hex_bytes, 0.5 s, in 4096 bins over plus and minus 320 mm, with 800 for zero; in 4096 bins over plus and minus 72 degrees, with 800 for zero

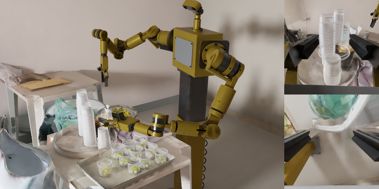R -278 745 2248, -2 100 1, -32 -2 95, 91. L -201 714 1598, -72 8 69, 68 -4 73, 69. Camera 910, 0 34 94, 100 0 0

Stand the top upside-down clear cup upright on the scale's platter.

8008008008008008000007AA9327F57C08585373CF
